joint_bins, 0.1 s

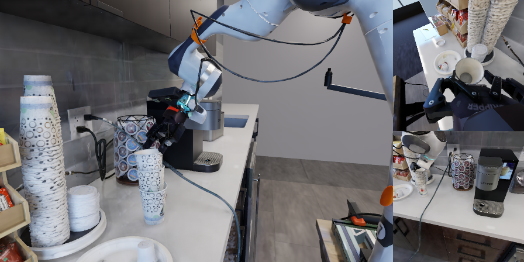R joints -18 22 -9 -107 57 110 64, 622 -109 220, 28 69 -66, 86 -49 -14, 84. Camera 275 543 438, 29 -93 -21, -95 -30 0

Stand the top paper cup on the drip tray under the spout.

128 128 128 128 128 128 128 241
